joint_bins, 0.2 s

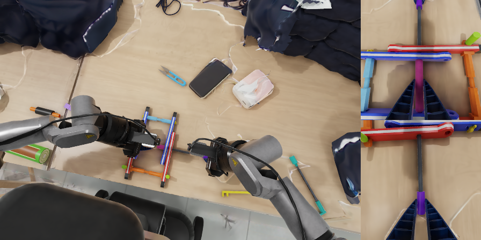R joints -27 -64 44 -108 108 -63 38, 283 -191 17, -2 34 -94, 100 4 0, 13. L joints -32 43 -55 -107 -117 -53 -56, 274 8 16, 3 -59 -81, -100 -5 1, 14. Camera 189 -120 911, 21 6 -98, 26 -97 0

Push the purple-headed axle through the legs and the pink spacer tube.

127 129 129 127 129 127 130 0 128 128 128 128 128 128 128 0
